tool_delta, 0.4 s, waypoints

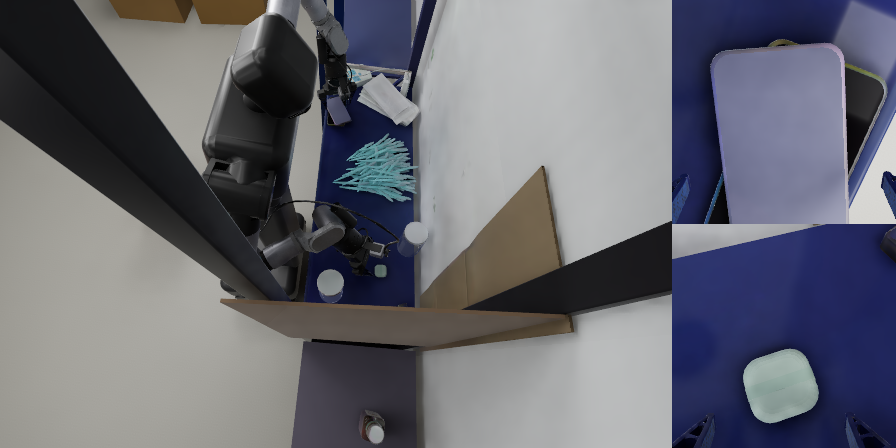R 138 1128 318, 62 75 -23, -34 -1 -94, 70. L 9 1125 1042, 7 97 -25, -95 -1 -31, 103. Camera 1176, 0 92 39, 100 0 0

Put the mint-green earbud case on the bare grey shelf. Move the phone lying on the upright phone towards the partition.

R498500540501501501501 L491500522502500494500
